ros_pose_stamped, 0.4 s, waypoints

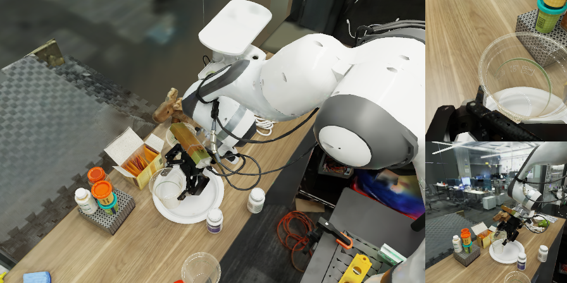R 608 70 117, 27 71 -65, 93 -37 -1, 82. Camera 242 396 978, 34 -49 -80, -82 -57 0
pose: {position: {x: 0.6078, y: 0.0696, z: 0.1168}, orientation: {x: -0.753, y: -0.511, z: -0.341, w: 0.237}}
gripper: {position: 0.0818}

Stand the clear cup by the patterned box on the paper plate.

pose: {position: {x: 0.5988, y: 0.0590, z: 0.0900}, orientation: {x: -0.742, y: -0.521, z: -0.345, w: 0.244}}
gripper: {position: 0.0813}
